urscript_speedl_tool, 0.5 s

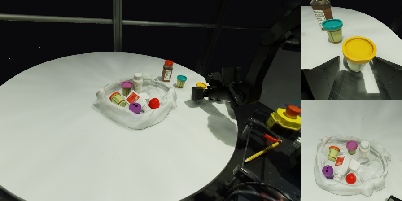R 284 375 646, -31 48 82, 93 0 36, 66. Camera 398, 7 58 82, 99 -12 0

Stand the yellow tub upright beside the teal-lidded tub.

speedl(in_tool([0.036, 0.001, -0.086, 0.00, 0.01, 0.00]), a=5)
rq_move(18)
